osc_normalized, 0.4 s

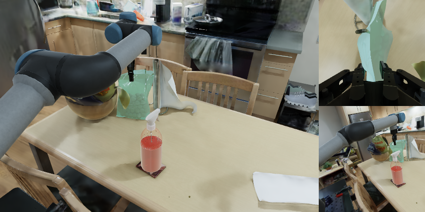R 856 296 211, 0 0 -100, -83 -55 0, 30. Camera 2 -348 719, 73 41 -54, 50 -87 1

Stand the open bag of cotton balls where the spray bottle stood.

[-0.079, -0.433, 0.293, 0.001, 0.006, -0.257, 0.55]
